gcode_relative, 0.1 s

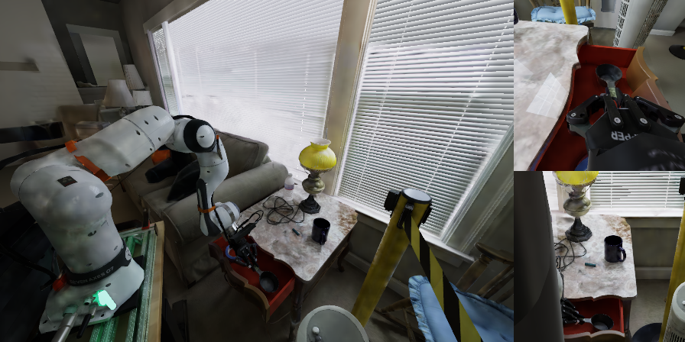R 461 54 -38, 35 -70 -63, -90 -44 -1, 20. Camera 254 -460 744, 35 82 -45, 92 -39 0

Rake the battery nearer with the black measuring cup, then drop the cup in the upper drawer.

G91 G1 X0.0 Y0.0 Z0.0 A0.0 B0.0 C0.0 S0.0
